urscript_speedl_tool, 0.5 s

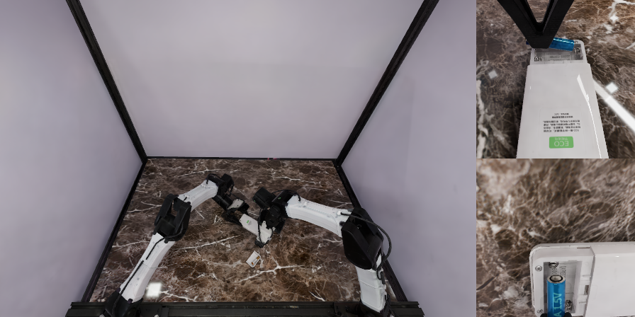R 148 838 394, -7 99 11, -86 -12 50, 9. L 47 858 441, 73 51 -46, -54 1 -84, 54. Camera 874, 2 72 69, 100 -3 0

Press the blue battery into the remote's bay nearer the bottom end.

speedl(in_tool([0.000, -0.002, 0.009, 0.03, 0.00, 0.01]), a=5) # right
rq_move(255) # right
speedl(in_tool([0.000, 0.001, 0.001, 0.00, 0.00, -0.01]), a=5) # left
rq_move(137) # left
